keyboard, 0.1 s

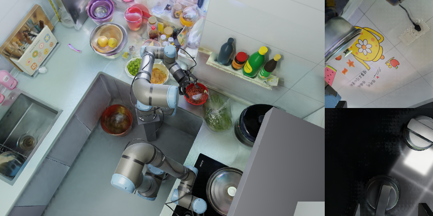R 201 1763 -18, 0 100 0, -100 0 -8, 63. L 197 1496 640, 57 0 -82, 61 -67 42, 88. Camera 1824, 0 94 34, 100 0 0

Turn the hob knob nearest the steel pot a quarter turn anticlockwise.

R> a2 r5 z3
